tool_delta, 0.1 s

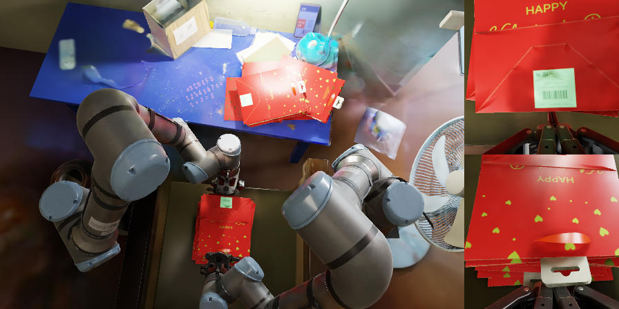R -49 1227 -7, 2 93 37, 100 1 -9, 0. L -22 1233 248, -3 95 -31, -100 0 9, 0. Camera 1258, 0 95 31, 100 0 0

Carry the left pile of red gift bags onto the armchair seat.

R491500476499492500540 L493500476500493501540
